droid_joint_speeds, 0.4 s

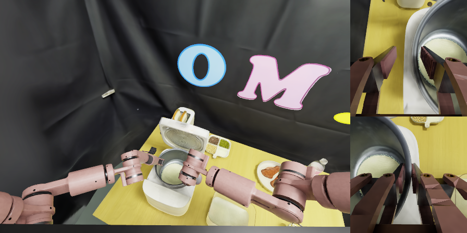R joints -58 115 54 -45 -24 70 86, 441 -92 186, 47 -16 -87, -37 -93 -3, 11. L joints -106 -108 139 -62 19 57 -53, 518 97 185, 46 -18 -87, -36 -93 0, 41. Torso joints 370. Base. Camera 60 -1 975, 70 0 -71, 1 -100 0

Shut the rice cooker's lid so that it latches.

[-0.13, -0.13, -0.06, -0.29, 0.05, 0.00, 0.07, 1.00, 0.00, 0.02, 0.02, -0.26, -0.06, 0.22, 0.07, 0.50, 0.000, 0.000, 0.000, 0.016]
